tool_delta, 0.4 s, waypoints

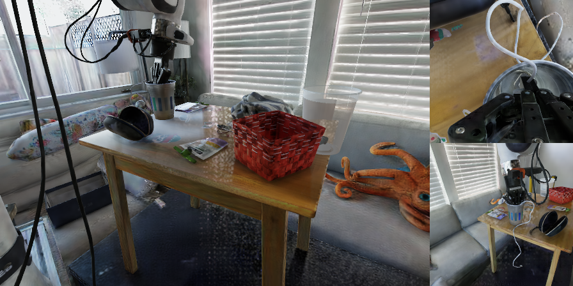R -196 139 758, -22 96 -15, -53 1 85, 2. Camera 226, -1 39 92, 100 2 0

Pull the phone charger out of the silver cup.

R552484367480503494498
